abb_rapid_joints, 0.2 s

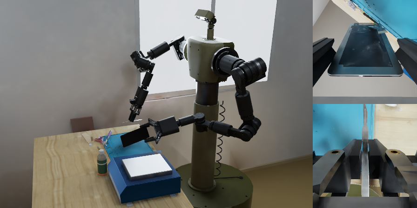R joints -26 92 23 -84 37 100 67, 464 -80 100, 41 3 -91, 5 -100 -1, 8. L joints -70 -92 152 -98 92 54 62, 461 127 88, 97 -13 -22, -3 80 -60, 74. Camera 943 1679 859, -32 -88 -34, -94 34 0
T_ROB_R: MoveAbsJ [-25.7,92.1,23.4,-84.4,36.8,100.4,67.0], vmax, fine, tool0;
T_ROB_R: g_MoveTo 7.9;
T_ROB_L: MoveAbsJ [-70.2,-92.0,152.4,-98.3,92.2,54.2,61.9], vmax, fine, tool0;
T_ROB_L: g_MoveTo 73.6;

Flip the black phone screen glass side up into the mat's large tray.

T_ROB_R: MoveAbsJ [-26.2,92.0,23.6,-83.9,35.6,101.6,70.4], vmax, fine, tool0;
T_ROB_R: g_MoveTo 2.2;
T_ROB_L: MoveAbsJ [-70.4,-91.9,152.6,-98.0,92.5,54.6,78.0], vmax, fine, tool0;
T_ROB_L: g_MoveTo 67.1;
